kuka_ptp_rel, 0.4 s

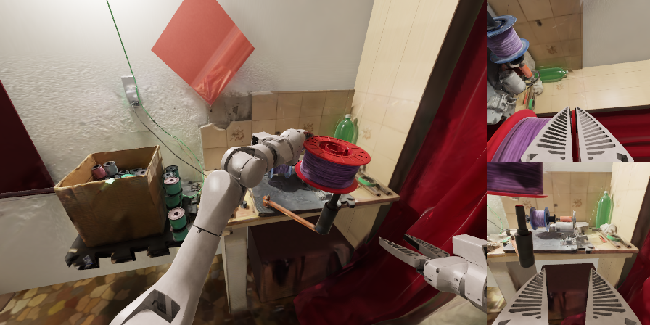R joints -110 -8 43 -134 20 -30 38, 297 -421 143, 93 15 -35, 16 -99 -1, 76. L joints 50 -5 25 -108 -98 16 41, 514 -193 386, 74 -67 -7, -3 -13 99, 9. Base. Camera -118 27 613, 89 0 -45, 0 -100 0

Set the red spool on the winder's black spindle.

R: GRIP(76.6)
L: PTP_REL {A1 1.04, A2 -0.61, A3 1.66, A4 -0.70, A5 1.57, A6 -1.12, A7 -0.06}
L: GRIP(0.0)
